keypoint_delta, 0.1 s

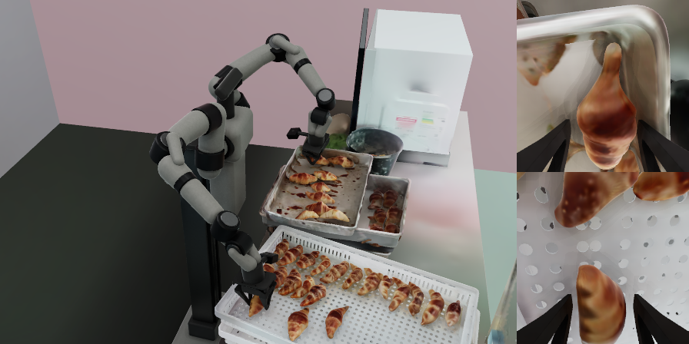R 0 1089 962, 13 98 -12, 88 -17 -44, 49. L 212 1046 1628, 6 96 29, 47 -28 84, 54. Base. Camera 1318, 0 56 83, 100 0 0

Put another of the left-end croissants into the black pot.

R499501499497500503505499498 L499502500498501495502499503 B500500500
